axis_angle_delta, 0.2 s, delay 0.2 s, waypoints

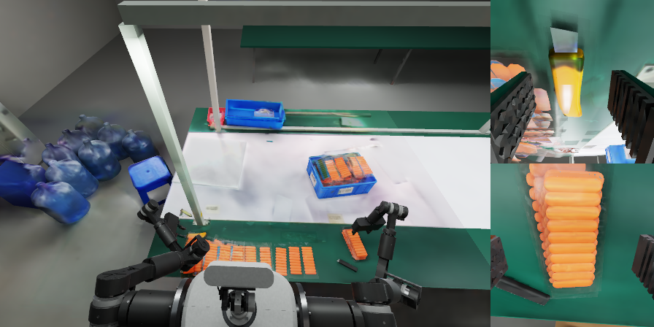R 452 -660 123, -1 -1 -100, 13 -99 1, 79. L 441 386 54, 4 -56 -83, 100 4 2, 43. Camera -81 -24 1310, 66 3 -75, 4 -100 -1

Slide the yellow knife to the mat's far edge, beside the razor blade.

right position: 0.0 -0.1 -0.1; rotation: 0.06 0.06 -1.00 0.6; gripper: 8.0
left position: 0.1 -2.2 -2.8; rotation: -0.53 0.81 -0.25 0.4; gripper: 4.1
